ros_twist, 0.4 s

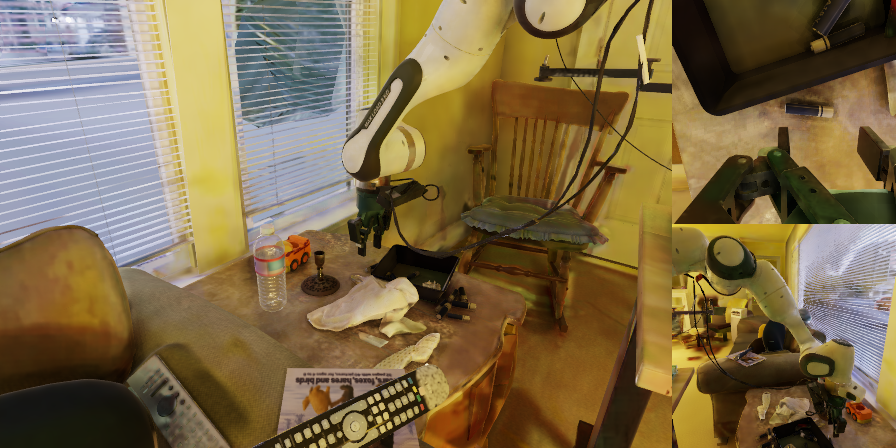R 669 -38 59, 1 1 -100, 18 98 1, 55. Camera 203 788 544, 52 -75 -40, -83 -56 -1

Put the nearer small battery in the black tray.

twist: {linear: {x: -0.005, y: -0.001, z: -0.028}, angular: {x: 0.00, y: 0.00, z: 0.00}}
gripper: {position: 0.054}
